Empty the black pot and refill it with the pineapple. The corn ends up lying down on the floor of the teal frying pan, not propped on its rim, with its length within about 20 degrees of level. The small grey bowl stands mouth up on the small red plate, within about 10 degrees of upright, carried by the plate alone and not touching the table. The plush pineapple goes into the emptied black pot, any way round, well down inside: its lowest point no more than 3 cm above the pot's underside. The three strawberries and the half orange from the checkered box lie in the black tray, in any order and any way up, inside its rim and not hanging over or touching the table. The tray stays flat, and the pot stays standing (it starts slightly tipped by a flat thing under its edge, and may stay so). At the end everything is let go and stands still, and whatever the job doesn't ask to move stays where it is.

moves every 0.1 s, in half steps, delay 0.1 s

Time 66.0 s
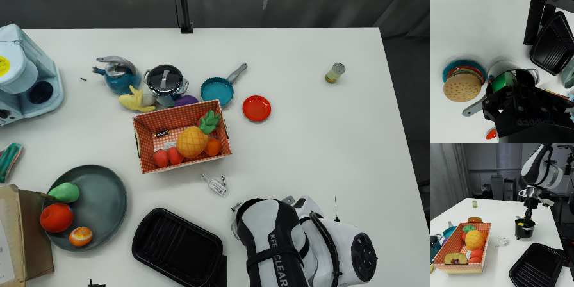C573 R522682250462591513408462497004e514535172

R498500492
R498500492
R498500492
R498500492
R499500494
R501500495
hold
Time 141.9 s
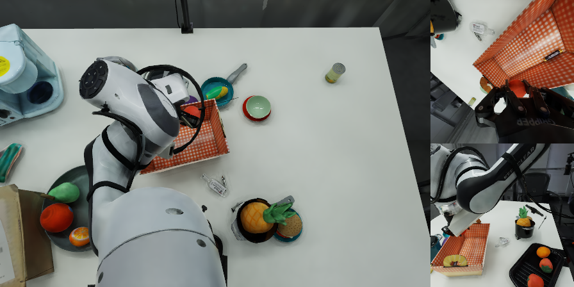C573 R482667317535593514415525545044e498561203

R462426303482576517490
R465450289481576516490
R469474284480572514490
R473488279481568511490
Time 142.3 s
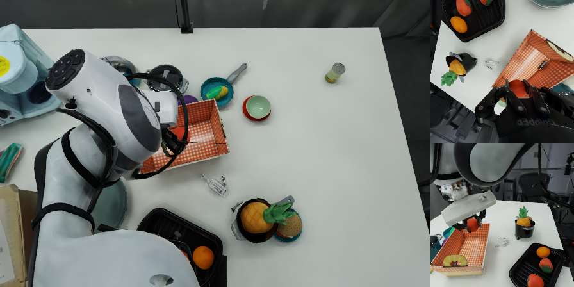C573 R475656296528596497434521572044e498550193

R476500280481564507490
R478504279481558504490
R477516282481556504490
R477524285483554503490
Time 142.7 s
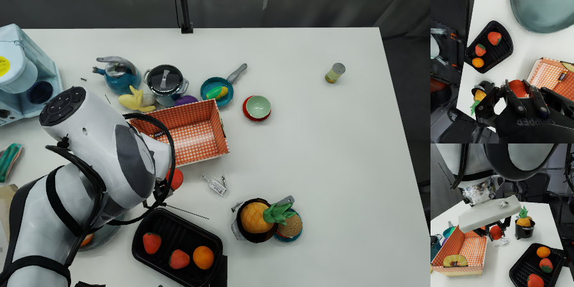C573 R470659269521596482458525587044e499541182

R481548312485550502490
R484570341488544503490
R490586392492532502490
R496592433495520503490
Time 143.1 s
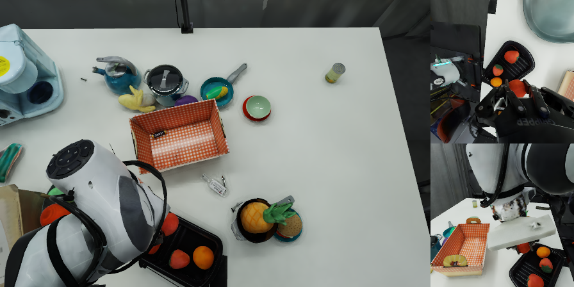C573 R467667244517594471478532592044e500537175

R497588463498512504490
R492584479496510505490
R493570488496508505490
R495558491497506502490
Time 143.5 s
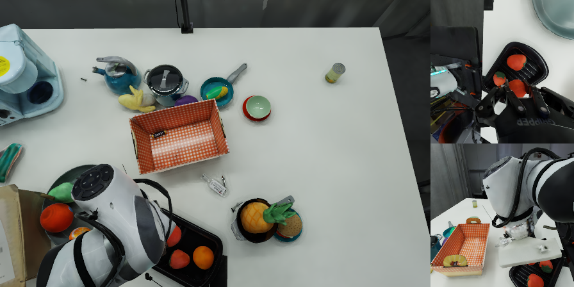C573 R467680239515594470483533593044e498539178

R497534495497506502490
R497516495
R496502498498504501514
R497496499499504503514
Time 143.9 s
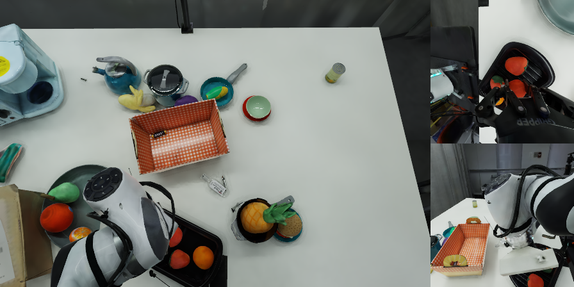C573 R467687238514594469483534593044e497542182

R497496499499504503514
R497496499499504503507
R496496498
R496496498
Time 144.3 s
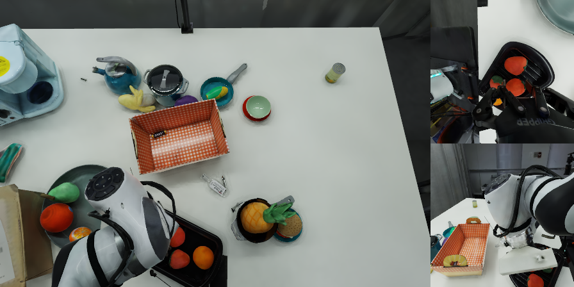C573 R467687238514594469484533593058e497542182

R496496498
R497494499
R500494500
R502496499
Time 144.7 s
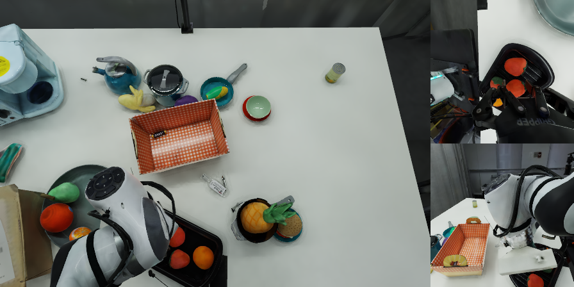C573 R466687238513594468485534593058e497542182

R502496499
hold
R502500496
R502500496
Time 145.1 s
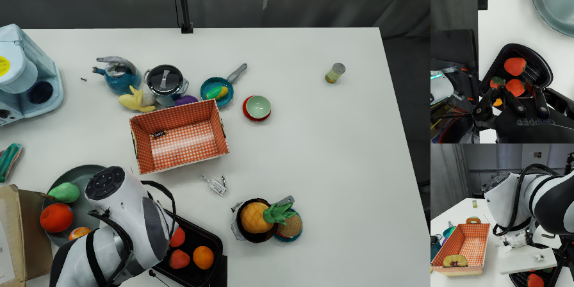C573 R466686238512594468484533593058e497541181

R502500496
R502500496
R502500496
R499474505
R495448515
R495406512504500500500
R495374512508500502500
R500350500529500511513
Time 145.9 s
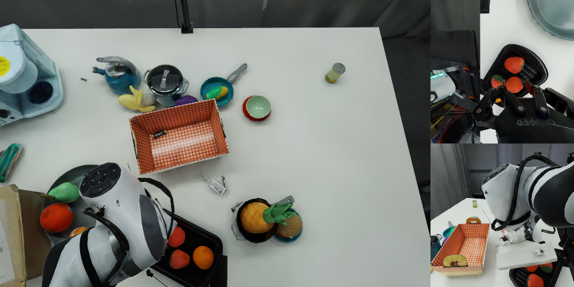C573 R465680240512595470484532593058e498539177

R502340487548500518513
R508368474551500519510
R511400468548500518500
R512446470532500511500
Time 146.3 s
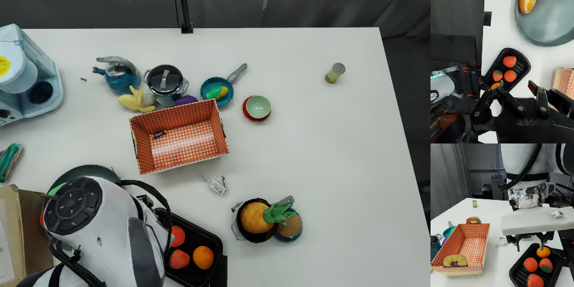C573 R464659242504599488483512598071e504531159

R509478479520500507500
R503498489511500503500
R499506498
R495508503
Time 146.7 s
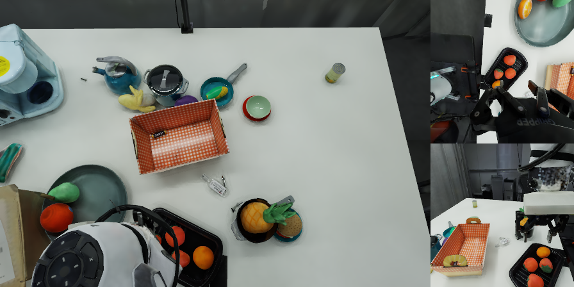C573 R466653238500600498483502598071e509528145

R494506506
R493504504
R495502503
hold
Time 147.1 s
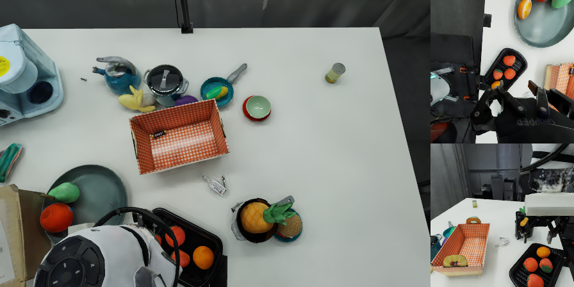C573 R466654238500600500482500598071e508528145

hold
hold
R502502503
R502502503
R502502503
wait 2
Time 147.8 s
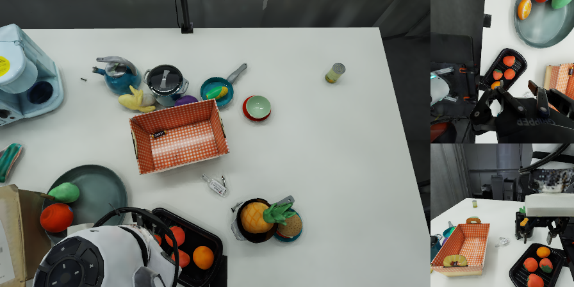C573 R466654238500600500482500598071e508528145

hold
hold
hold
hold
